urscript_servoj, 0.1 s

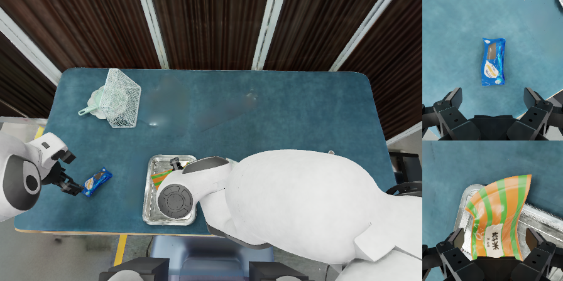R joints 17 16 21 -142 -78 167 135, 356 95 70, 34 10 -94, -87 -35 -35, 85. L joints 17 -11 13 -160 5 150 17, 326 431 130, 0 -1 -100, -59 -80 1, 85. Camera 198 -11 831, 36 2 -93, 3 -100 0
servoj([0.2955, 0.2825, 0.3729, -2.4850, -1.3585, 2.9169, 2.3591]) # right
rq_move(1) # right
servoj([0.2934, -0.1887, 0.2341, -2.7993, 0.0825, 2.6103, 0.3008]) # left
rq_move(1) # left

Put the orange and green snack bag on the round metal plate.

servoj([0.3143, 0.3934, 0.3445, -2.4078, -1.4398, 2.9341, 2.4183]) # right
rq_move(0) # right
